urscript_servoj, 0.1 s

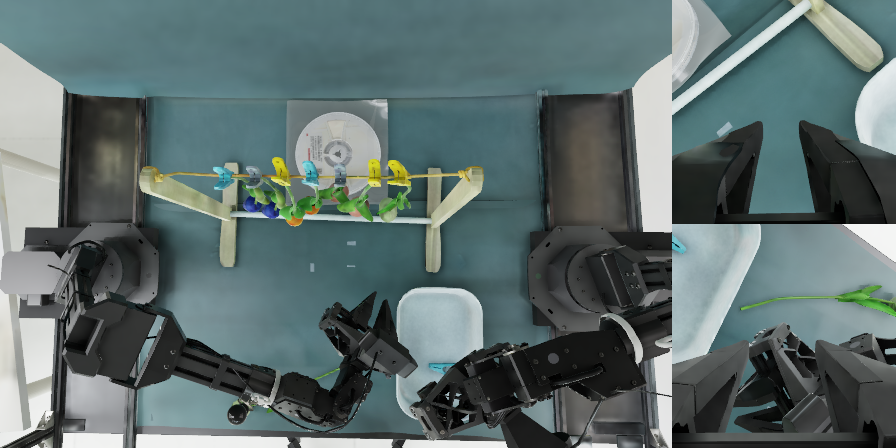R joints 18 -13 8 16 76 -106, -163 -145 304, -34 23 -91, -45 81 37, 36. L joints -23 34 -15 57 76 -88, -47 -66 144, 73 -35 -59, -57 -78 -24, 19. Camera 7 -20 975, 10 4 -99, 1 -100 -3
servoj([0.3178, -0.2331, 0.1399, 0.2795, 1.3242, -1.8545]) # right
rq_move(109) # right
servoj([-0.4081, 0.6008, -0.2564, 0.9873, 1.3276, -1.5422]) # left
rq_move(177) # left

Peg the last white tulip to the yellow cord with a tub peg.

servoj([0.4095, -0.1679, 0.2579, 0.2348, 1.3061, -2.0509]) # right
rq_move(104) # right
servoj([-0.4323, 0.5691, -0.2768, 0.7501, 1.2793, -1.4262]) # left
rq_move(172) # left
